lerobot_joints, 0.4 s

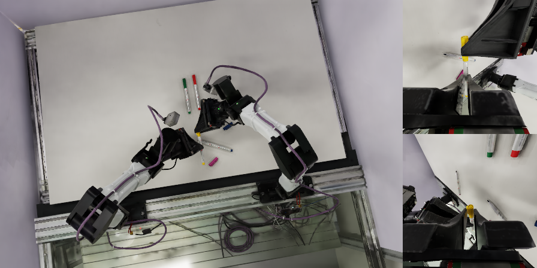R joints 27 104 61 -21 -42 37, 262 -29 77, -1 75 -67, -1 -67 -75, 13. L joints -47 86 37 9 14 -62, 199 -17 79, 32 -71 -63, 0 -66 75, 9. Camera 15 5 1390, 17 -3 -99, -16 -99 0
{"right_j1.pos": 26.7, "right_j2.pos": 104.2, "right_j3.pos": 60.6, "right_j4.pos": -20.9, "right_j5.pos": -42.1, "right_j6.pos": 36.8, "right_grip.pos": 15, "left_j1.pos": -47.0, "left_j2.pos": 86.2, "left_j3.pos": 36.8, "left_j4.pos": 8.5, "left_j5.pos": 13.7, "left_j6.pos": -61.8, "left_grip.pos": 11}

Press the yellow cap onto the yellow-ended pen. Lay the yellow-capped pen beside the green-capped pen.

{"right_j1.pos": 28.4, "right_j2.pos": 105.8, "right_j3.pos": 58.5, "right_j4.pos": -24.6, "right_j5.pos": -45.6, "right_j6.pos": 36.4, "right_grip.pos": 0, "left_j1.pos": -46.0, "left_j2.pos": 88.4, "left_j3.pos": 37.6, "left_j4.pos": 13.8, "left_j5.pos": 8.4, "left_j6.pos": -61.8, "left_grip.pos": 0}
